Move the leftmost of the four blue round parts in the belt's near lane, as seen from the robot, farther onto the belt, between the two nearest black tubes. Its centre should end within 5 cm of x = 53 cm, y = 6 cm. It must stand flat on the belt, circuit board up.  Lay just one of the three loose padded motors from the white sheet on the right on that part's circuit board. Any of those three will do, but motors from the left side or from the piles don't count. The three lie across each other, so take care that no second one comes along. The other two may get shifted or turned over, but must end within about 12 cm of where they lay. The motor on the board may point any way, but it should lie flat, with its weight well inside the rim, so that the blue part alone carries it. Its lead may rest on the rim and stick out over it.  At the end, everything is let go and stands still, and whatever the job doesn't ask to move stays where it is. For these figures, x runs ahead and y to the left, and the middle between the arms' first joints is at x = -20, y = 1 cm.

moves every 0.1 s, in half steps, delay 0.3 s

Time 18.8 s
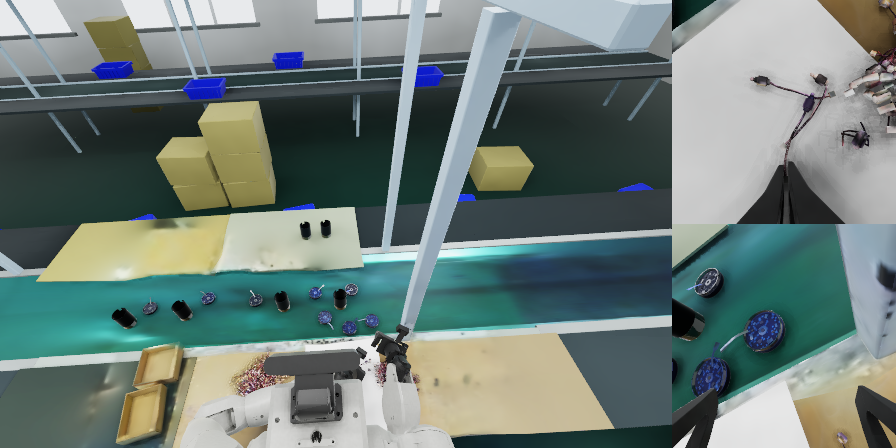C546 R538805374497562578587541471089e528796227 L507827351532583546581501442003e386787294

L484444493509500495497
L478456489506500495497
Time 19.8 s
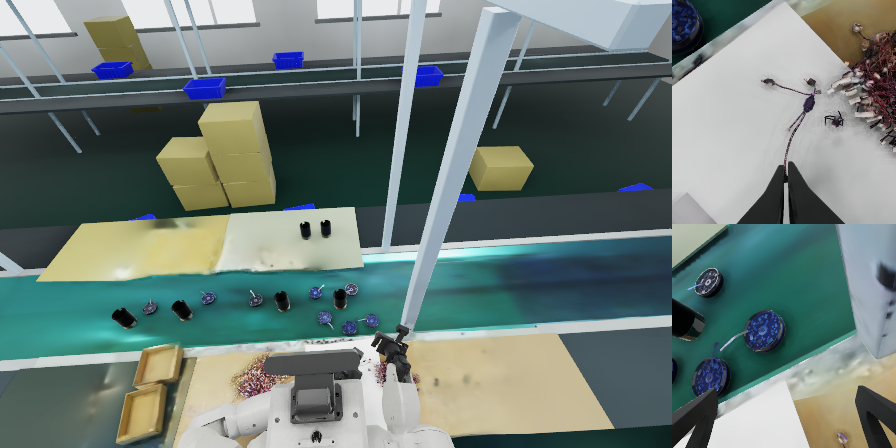C546 R538805374497562578587541471089e528796227 L504816348535579550581500442003e383788288

hold
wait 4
L486498514502498499497
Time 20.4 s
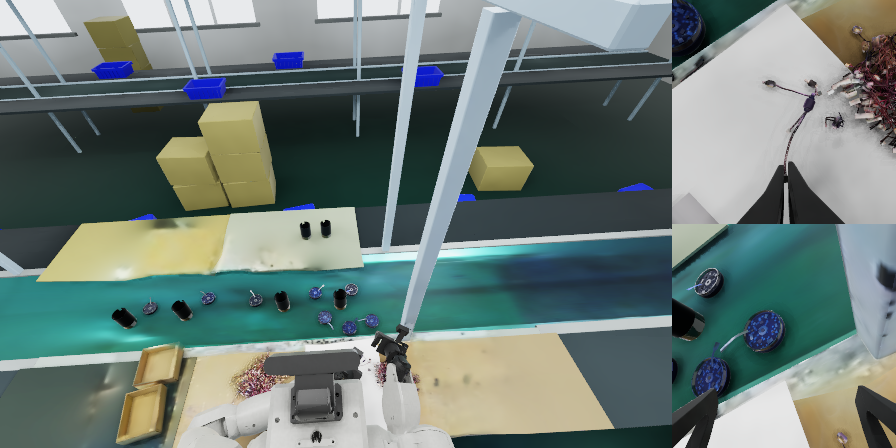C546 R538805374497562578587541471089e528796227 L504816348535579550581500442003e383788288

L471498528
L453498546503494500497
L446496557503492500497
L452498552503494500497
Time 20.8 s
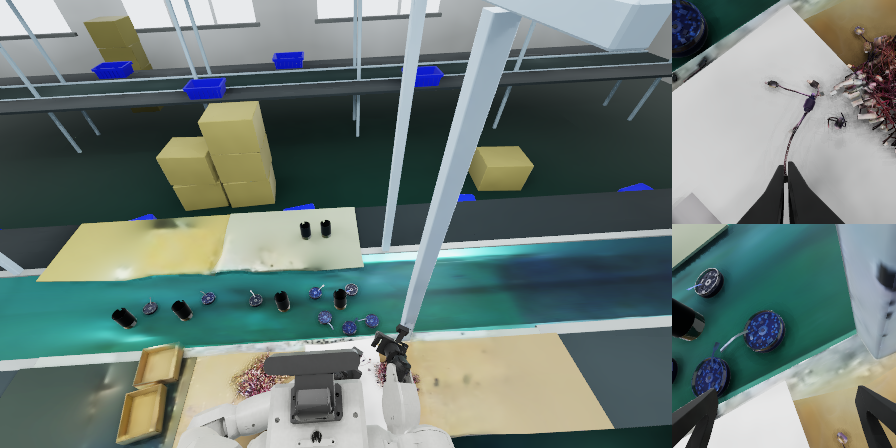C546 R538805374497562578587541471089e528796227 L503816349536579550581500442003e382787288

L456502554500494500497
L458502560498492501497
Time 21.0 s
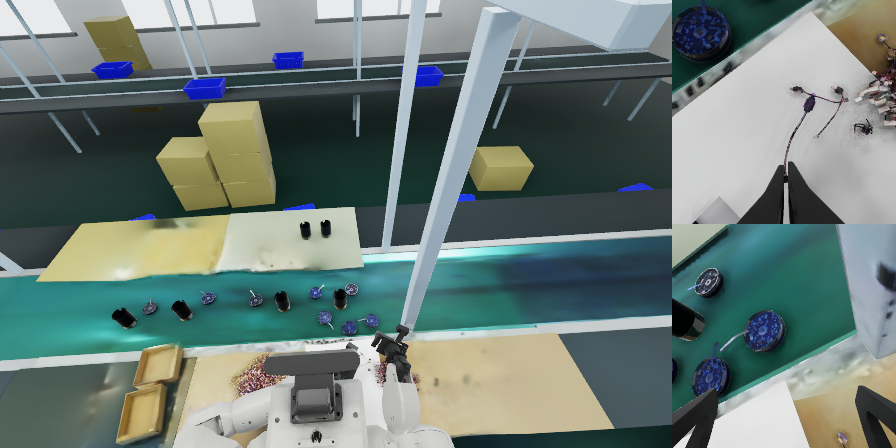C546 R538805374497562578587541471089e528796227 L498815354534578552583501444003e379785289

L458500565498492501497
L462500567498492501497
